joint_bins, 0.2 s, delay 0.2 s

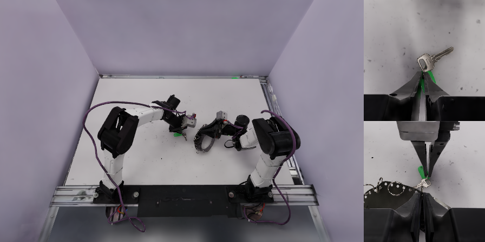R joints 8 108 27 74 -72 -6, 294 -98 91, 16 99 -4, 99 -16 -1, 2. L joints -33 119 80 -32 35 59, 322 8 24, -10 -62 -78, -99 15 1, 6. Camera -110 11 854, 52 -1 -86, -1 -100 0

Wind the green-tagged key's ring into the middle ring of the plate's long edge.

128 128 128 128 128 128 0 123 133 139 115 115 126 20
